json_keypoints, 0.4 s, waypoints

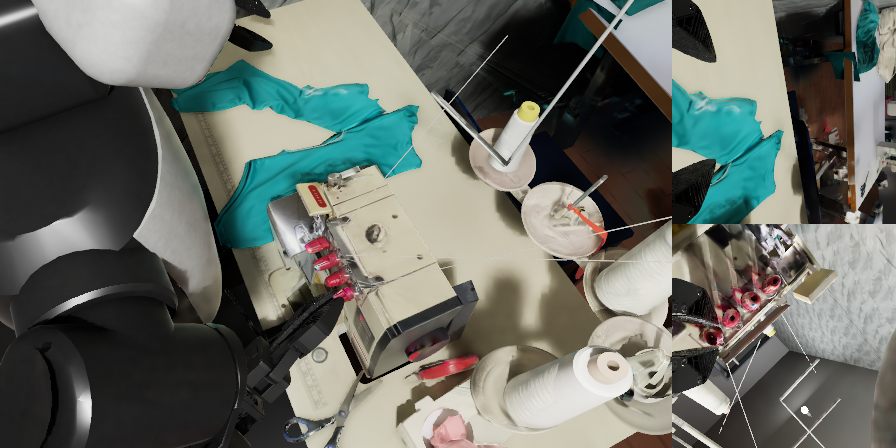R 212 -128 182, 92 18 35, -13 -69 71, 20. L 380 434 177, 75 -33 -57, -38 -93 4, 92. Camera 89 -356 834, 24 45 -86, 88 -48 0
{"right": {"points": [101.2, -149.8, 140.3, 214.4, -114.5, 167.5, 209.0, -142.3, 196.2]}, "left": {"points": [289.4, 474.3, 245.2, 358.7, 382.5, 179.5, 401.1, 486.5, 174.9]}}

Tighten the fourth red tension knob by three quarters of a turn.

{"right": {"points": [101.0, -149.7, 140.9, 215.1, -110.5, 164.2, 208.0, -146.6, 201.2]}}
